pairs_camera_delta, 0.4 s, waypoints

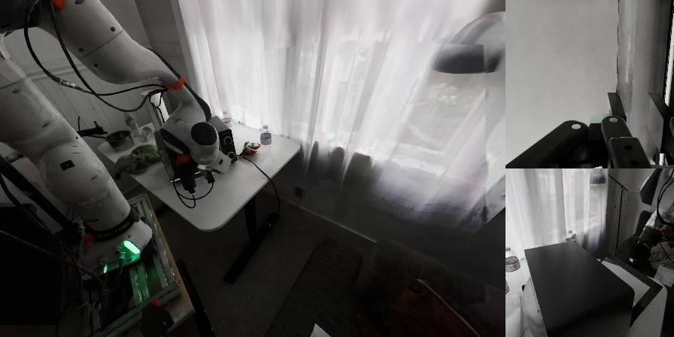R -200 24 843, -20 35 92, -40 -88 25, 22. Camera 657, -7 -78 -62

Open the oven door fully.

position x=+22 y=+45 z=+21 rotation rx=+12.3 ry=-5.7 rz=+3.3 grip=-1
